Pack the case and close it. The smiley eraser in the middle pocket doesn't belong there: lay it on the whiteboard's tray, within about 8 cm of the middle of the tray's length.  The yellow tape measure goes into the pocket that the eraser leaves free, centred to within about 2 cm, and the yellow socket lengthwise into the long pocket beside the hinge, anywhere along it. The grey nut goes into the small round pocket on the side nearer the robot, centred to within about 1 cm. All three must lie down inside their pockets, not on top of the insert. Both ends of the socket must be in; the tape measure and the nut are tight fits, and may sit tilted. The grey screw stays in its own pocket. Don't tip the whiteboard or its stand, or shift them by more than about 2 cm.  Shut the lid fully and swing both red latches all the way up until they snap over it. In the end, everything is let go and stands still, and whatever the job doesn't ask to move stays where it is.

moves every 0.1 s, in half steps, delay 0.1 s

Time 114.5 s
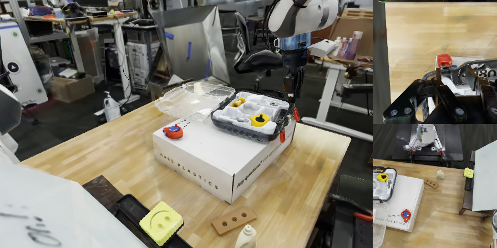C529 R594587442517598488439501421042e599461348

R533524490498484501500
R524528492501488504500
R512530503506492508500
R502530509510496510500
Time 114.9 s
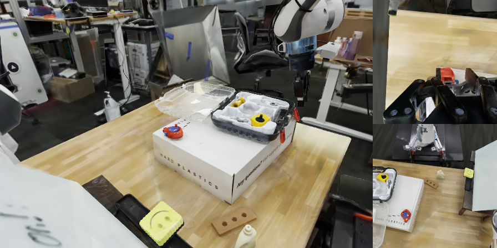C529 R599591439519597486444499417042e600461349

R493528513511498511500
R487528513511498514500
R484522512510500513500
R483522513509500515500
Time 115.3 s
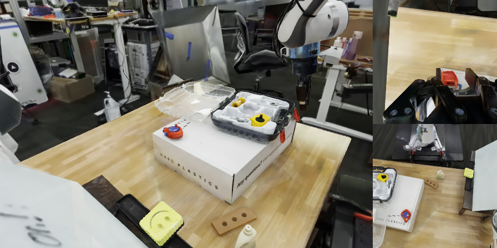C529 R600594439517598489446500416042e600461349

R481524515509502515500
R480524513509502515500
R483520513510502513500
R484516512507502510500
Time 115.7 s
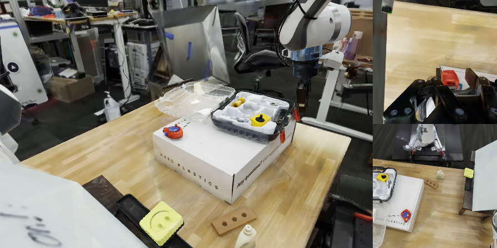C529 R600596440513599491446500416042e601461349

R484512512506502508500
R484508512506502508500
R484508515506502508500
R485508514506502508500
